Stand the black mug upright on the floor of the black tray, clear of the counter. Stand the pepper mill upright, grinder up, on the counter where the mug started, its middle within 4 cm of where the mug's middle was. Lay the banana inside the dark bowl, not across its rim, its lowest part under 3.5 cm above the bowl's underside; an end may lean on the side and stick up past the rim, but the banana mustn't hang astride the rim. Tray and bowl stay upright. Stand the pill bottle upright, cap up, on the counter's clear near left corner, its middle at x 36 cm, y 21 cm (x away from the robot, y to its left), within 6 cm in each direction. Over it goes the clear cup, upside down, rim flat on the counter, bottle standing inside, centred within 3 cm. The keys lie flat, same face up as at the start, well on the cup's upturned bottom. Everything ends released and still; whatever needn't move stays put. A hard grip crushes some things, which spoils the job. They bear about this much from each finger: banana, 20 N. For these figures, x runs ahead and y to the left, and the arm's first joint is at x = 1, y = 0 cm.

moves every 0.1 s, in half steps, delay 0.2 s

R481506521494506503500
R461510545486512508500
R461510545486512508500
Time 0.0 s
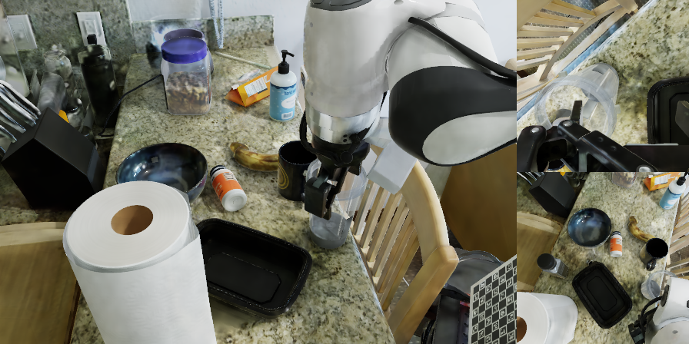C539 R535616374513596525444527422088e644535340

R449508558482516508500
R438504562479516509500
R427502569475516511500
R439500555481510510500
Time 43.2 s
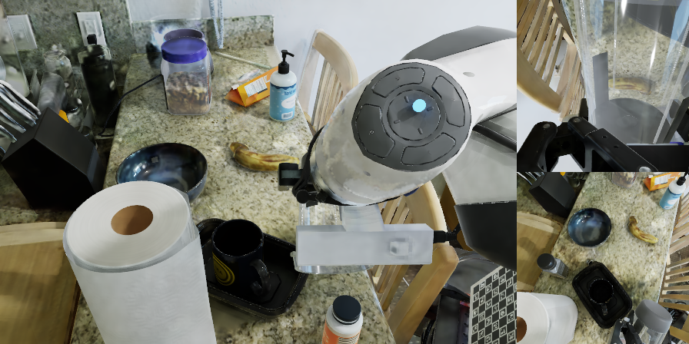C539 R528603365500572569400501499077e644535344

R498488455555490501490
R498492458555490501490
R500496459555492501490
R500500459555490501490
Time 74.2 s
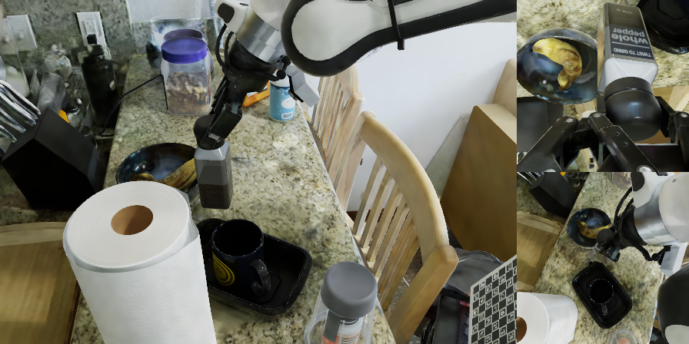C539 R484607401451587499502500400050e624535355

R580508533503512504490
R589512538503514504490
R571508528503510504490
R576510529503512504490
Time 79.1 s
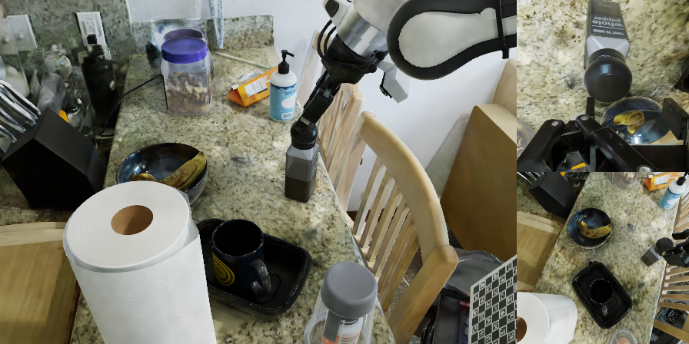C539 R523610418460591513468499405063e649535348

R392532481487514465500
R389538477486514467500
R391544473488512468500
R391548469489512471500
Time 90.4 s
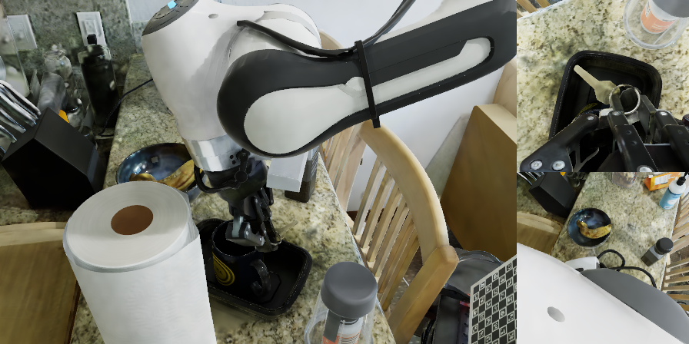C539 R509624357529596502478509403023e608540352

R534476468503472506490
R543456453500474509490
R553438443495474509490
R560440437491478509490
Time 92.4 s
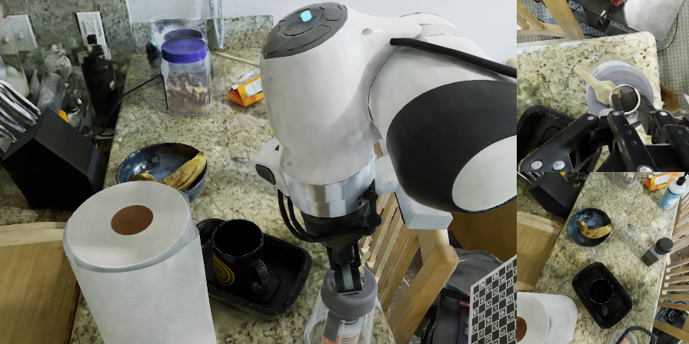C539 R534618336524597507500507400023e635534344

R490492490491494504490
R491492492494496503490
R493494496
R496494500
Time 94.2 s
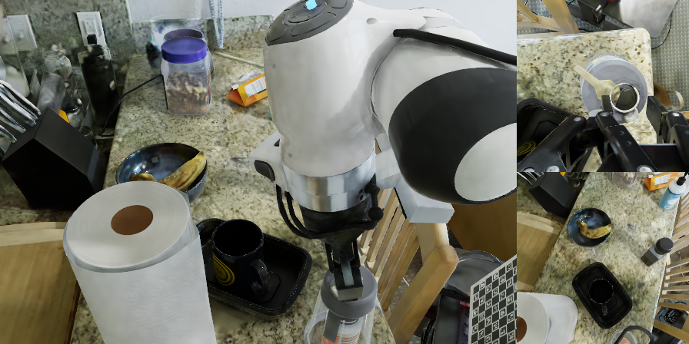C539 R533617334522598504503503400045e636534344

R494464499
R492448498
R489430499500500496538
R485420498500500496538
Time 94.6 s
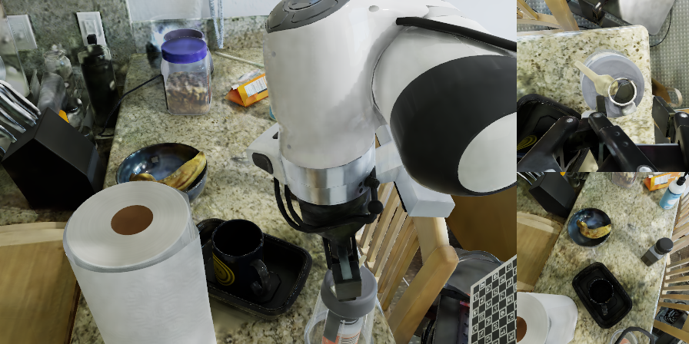C539 R531614334521598504503503400050e636534344

R482420499500502496536
R479426500501500494526
R484452500502500492518
R488478500502502492509
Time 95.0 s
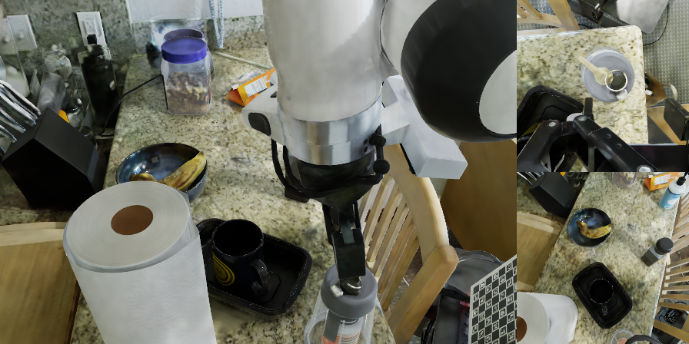C539 R530602333519598503503502400075e635534344

R492496502504502493500
R494504503504502493500
R498504503504502493500
R498504503504502493500
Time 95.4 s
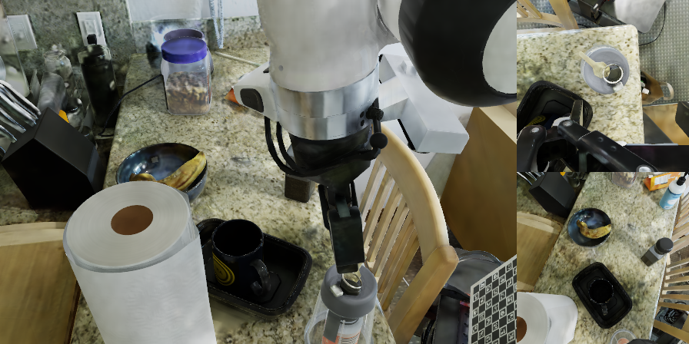C539 R528597333519598502503502400088e633534344

R497502505505502496500
R497502505
hold
hold
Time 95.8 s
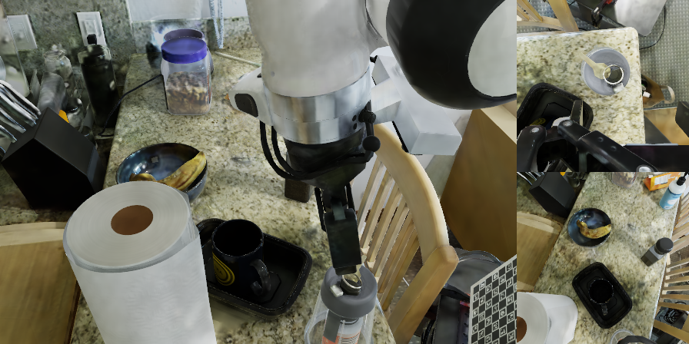C539 R528597333522598503503502400088e631534345

hold
hold
hold
hold
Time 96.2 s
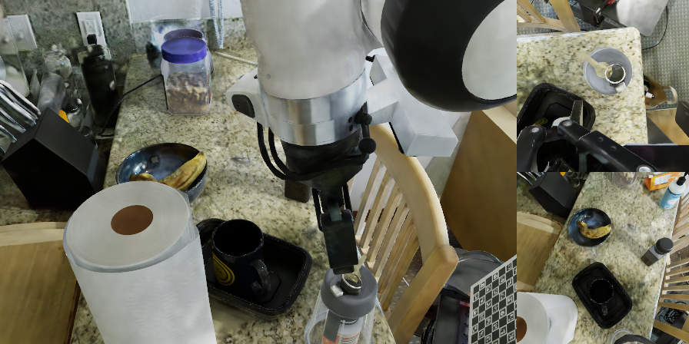C539 R528597334522597504502504400088e630534345

hold
hold
hold
hold
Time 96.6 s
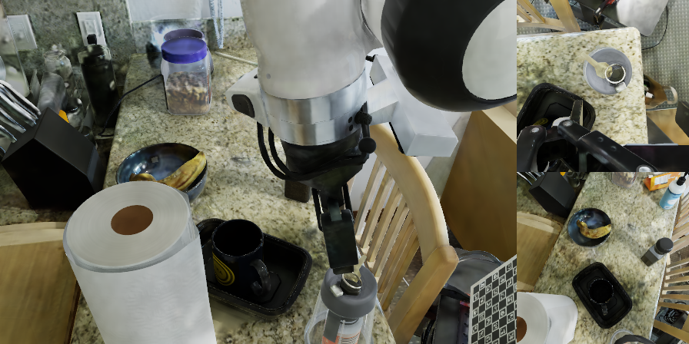C539 R528597334522597504502504400088e630534345

hold
hold
hold
hold
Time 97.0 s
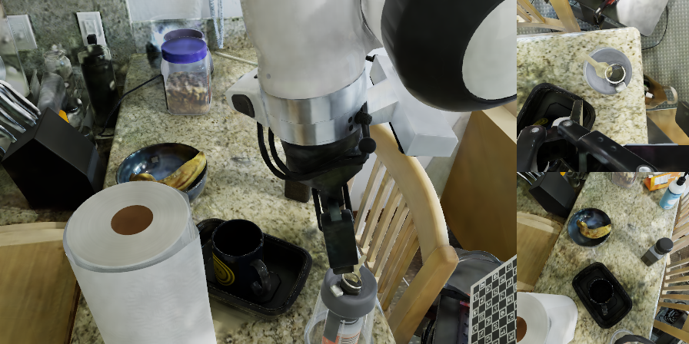C539 R528597334522597504502504400088e630534345

hold
hold
hold
hold
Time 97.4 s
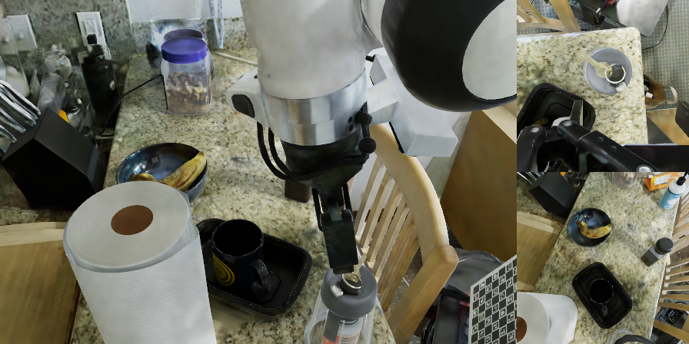C539 R528597334522597504502504400088e630534345

done
